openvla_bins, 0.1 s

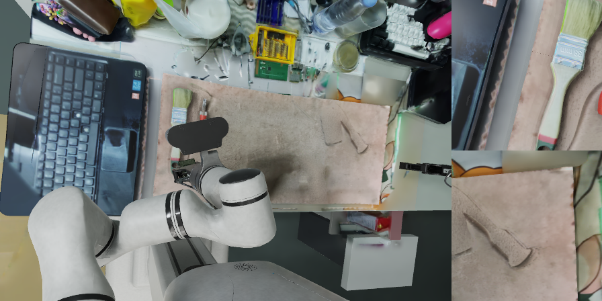R 496 43 798, -41 -7 91, 91 7 41, 61. L -82 40 669, -33 -6 94, 93 -20 31, 36. Camera 712, 32 7 -95

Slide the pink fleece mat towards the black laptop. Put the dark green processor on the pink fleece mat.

128 128 129 128 128 128 254 143 125 136 128 127 129 96
